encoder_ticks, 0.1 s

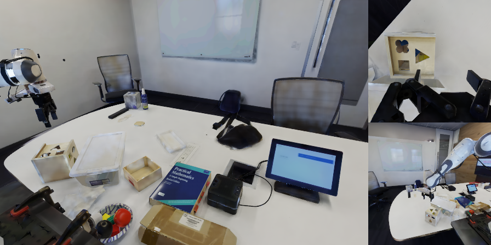R joints 46 32 -2 -110 0 141 90, 450 436 243, 0 -1 -100, 73 68 0, 87. Camera 47 -533 647, 78 42 -46, 47 -88 -3
2573,2409,2024,798,2052,3655,3071,87

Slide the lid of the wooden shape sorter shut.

done
